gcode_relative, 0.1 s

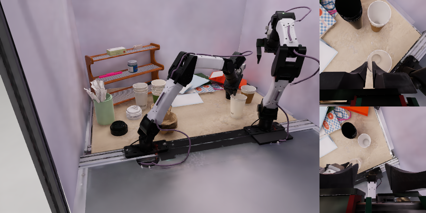R 193 -396 307, 50 -24 -83, -43 -90 0, 86. L 208 -231 138, 43 -56 -71, -77 -64 4, 14. Camera -779 419 675, 85 -20 -49, -23 -97 -1

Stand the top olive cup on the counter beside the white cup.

T2 G91 G1 X0.3 Y1.5 Z8.9 A0.2 B0.1 C0.0 S15.2
